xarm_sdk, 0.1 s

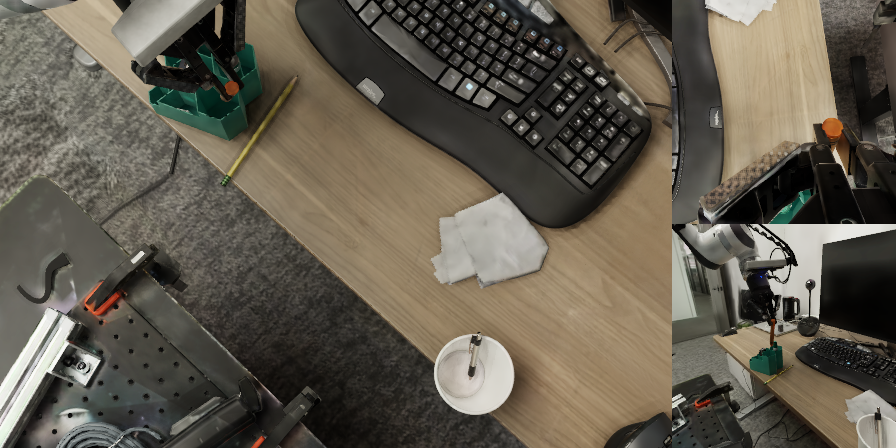R 540 174 230, 2 -51 -86, -100 4 -5, 14. Camera 408 -121 1052, 13 13 -98, 71 -70 0
arm.set_servo_cartesian([539.8, 174.4, 229.8, -176.9, -30.8, -93.6])
arm.set_gripper_position(136)

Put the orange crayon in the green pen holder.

arm.set_servo_cartesian([545.5, 189.6, 222.1, -178.5, -35.7, -91.3])
arm.set_gripper_position(0)
